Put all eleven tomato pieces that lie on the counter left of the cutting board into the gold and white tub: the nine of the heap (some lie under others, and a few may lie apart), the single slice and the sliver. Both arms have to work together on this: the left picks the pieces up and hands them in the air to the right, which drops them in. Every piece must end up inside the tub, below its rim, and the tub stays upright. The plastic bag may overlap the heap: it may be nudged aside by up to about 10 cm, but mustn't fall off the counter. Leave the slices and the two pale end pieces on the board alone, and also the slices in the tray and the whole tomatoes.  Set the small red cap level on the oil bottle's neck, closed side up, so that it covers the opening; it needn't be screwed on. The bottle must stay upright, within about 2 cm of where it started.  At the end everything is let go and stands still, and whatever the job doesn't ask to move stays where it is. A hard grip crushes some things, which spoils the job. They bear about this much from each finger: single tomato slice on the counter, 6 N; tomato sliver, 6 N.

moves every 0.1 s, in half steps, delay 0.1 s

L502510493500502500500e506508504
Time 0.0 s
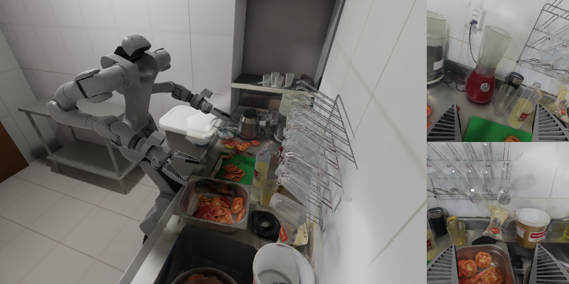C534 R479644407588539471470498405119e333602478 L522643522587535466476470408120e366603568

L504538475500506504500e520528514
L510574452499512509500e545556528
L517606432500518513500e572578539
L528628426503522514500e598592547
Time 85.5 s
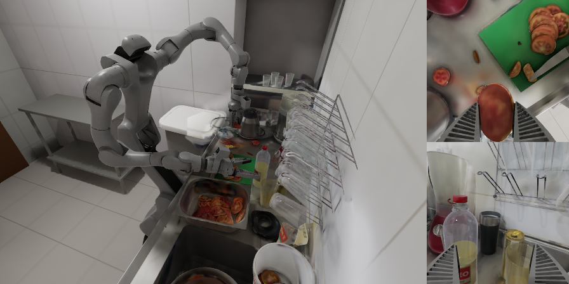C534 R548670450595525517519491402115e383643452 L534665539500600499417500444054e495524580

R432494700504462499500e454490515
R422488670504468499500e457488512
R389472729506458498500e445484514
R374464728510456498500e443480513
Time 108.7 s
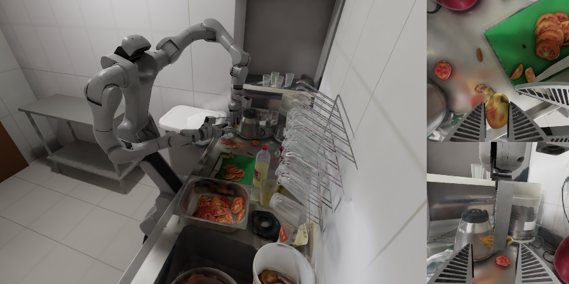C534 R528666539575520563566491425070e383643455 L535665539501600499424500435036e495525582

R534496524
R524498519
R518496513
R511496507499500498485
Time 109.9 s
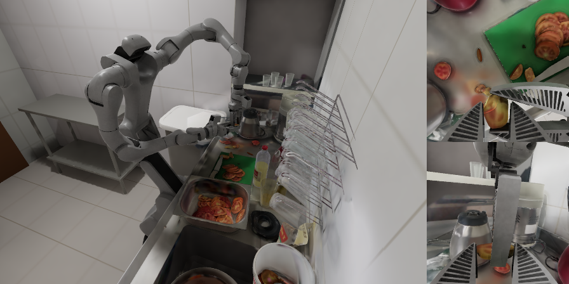C534 R534666543575520563566490425058e391643458 L535665539501600499424500435046e495525581

hold
hold
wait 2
L501476502
L501452502
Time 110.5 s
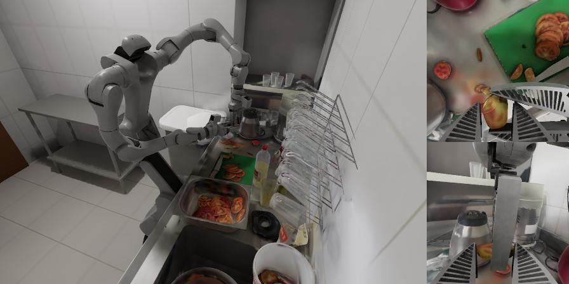C534 R534666544575520563566490425058e391643458 L535664539501600500424500435050e495525582

R503500473500504500500 L501460502500500500519
R505500445500508500500 L503478503500500500519
R504508430501510502500 L502488506498500501510
R501508434501510502500 L505488509
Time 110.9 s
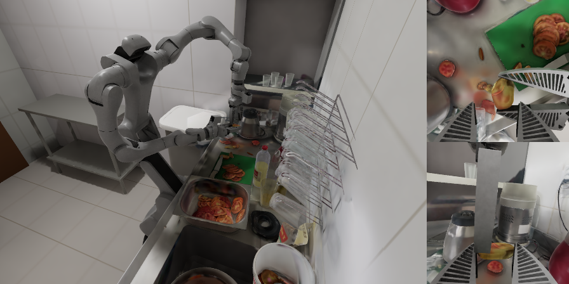C534 R536665537577519560563489423058e389643456 L534658540500600500423500436068e493522582

R502508435501512502500 L509488512e493488498
R502506435503512501500 L511488513e494486496
R502506435503510503500 L518488508500496496500
R502504435503510501500 L514494510501494497500
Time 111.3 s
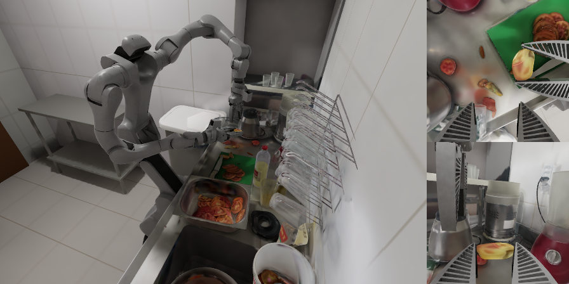C534 R537666523582519554556490418058e385643454 L535656543500600500424500436069e492521583

R502504435503510501500 L509518512499482498500
R502504435503512501500 L505538513499472498500
R502500435502512499500 L505552509499466498500
R502500435503510501500 L505560507498464501500
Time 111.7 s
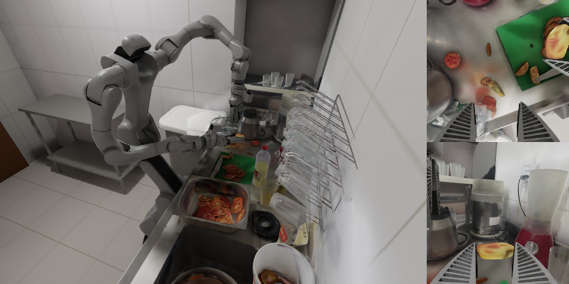C534 R538666510586520547549491414058e381643452 L535661545500600500433500425069e492523584

R502500435503510501500 L503564509500464500500e514558525
R502502437501510502500 L502564510499464498500e511566534
R502504435501512502500 L489570511498462501500
R502506435503512501500 L495566508500464500500
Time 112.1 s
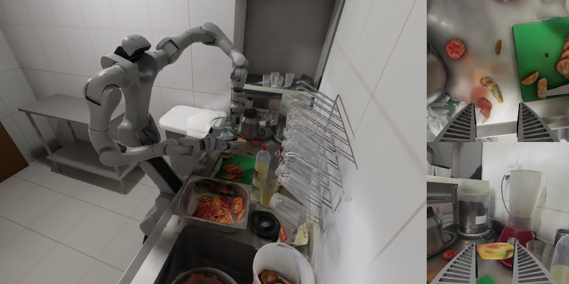C534 R540666496589519540543491410058e379643450 L536673547501600500454500411069e495532587

R502508435503510501500 L496564508500466500500e510554515
R503502435502510499500 L495566510501466502500e507558519
R503498435502512499500 L490570514499464503500
R502498435503512501500 L491570516501466502500
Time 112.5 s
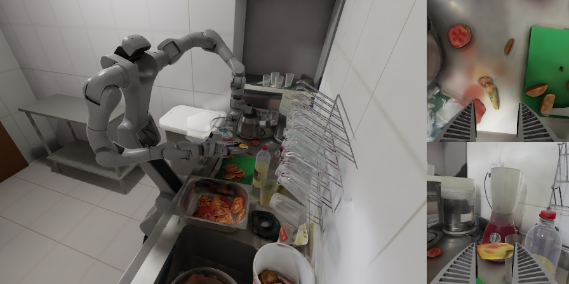C534 R541667483592520533535492407058e377643448 L536685547501600499476500403069e497541589

R502500442503510501500 L496562512501468502500
R501504451503508501500 L498552511502474499500
R500504460502506499500 L500542511502478499500
R500502477 L496524506501486502500
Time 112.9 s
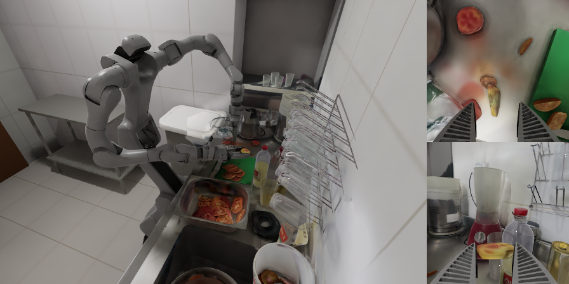C534 R542666472594520527529493405058e376642448 L536696549501600500495500400069e499547589

R499502481500504500500 L500516506500492500500
R500502477 L504514505500492500500
R500502477503504501500 L503514503500492500500
R498504484 L503512503500492500500
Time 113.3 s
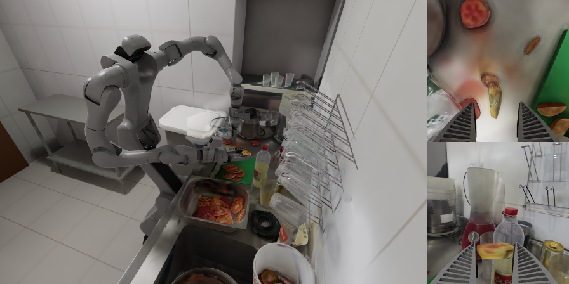C534 R543666467595519524526492404058e376642447 L535699550500600500501500400069e499549589

R500504487 L503510501499494498500
R500504487501502502500 L503508501499494498500
R500504487 L501508502
R499502485 L501510502500494500500
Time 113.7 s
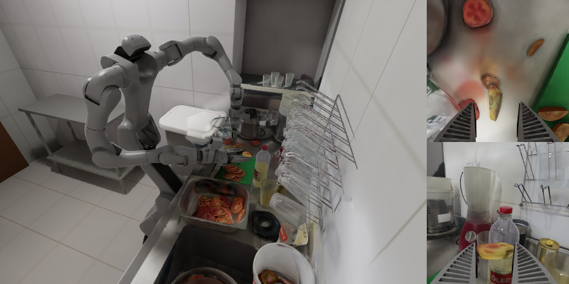C534 R543666465595520523525493403058e376642447 L535701550501600499504499400069e500549589

R499502485502502499500 L501510502502494499500
R499502492 L503504503
R499502496
R497500499
